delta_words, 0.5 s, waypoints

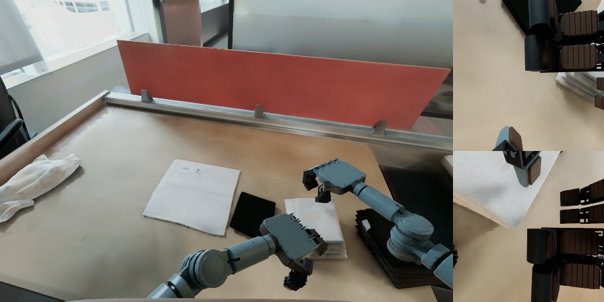R 321 590 470, 0 99 -11, 0 -11 -99, 46, tips -74 -72 109, -81 -127 117, -58 -138 114, -14 -82 62, 5 -92 54. L 190 596 234, -16 97 -19, 61 25 75, 125, tips -80 55 119, -109 193 102, -84 207 97, -12 83 62, 8 92 54. Base. Camera 677, 1 65 76, 100 -2 0

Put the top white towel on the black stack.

R tipaway 0 open 2t500500500i500500500m500500500r500500500l500500500 L left 2 down 2 tipaway 0 close 1t500500500i500499500m500499501r500500499l500500499 B500500500
